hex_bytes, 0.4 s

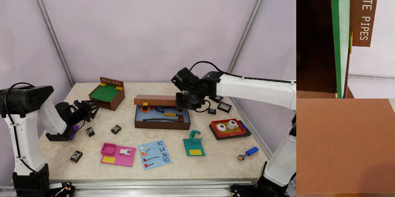R 170 465 503, -1 82 58, 100 2 0, 23. L -280 548 589, 53 9 84, 3 -100 9, 42. Camera 638, 1 65 76, 100 -1 0

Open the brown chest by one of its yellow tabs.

B667F485C81D95D813C6E8008008008008008008A9
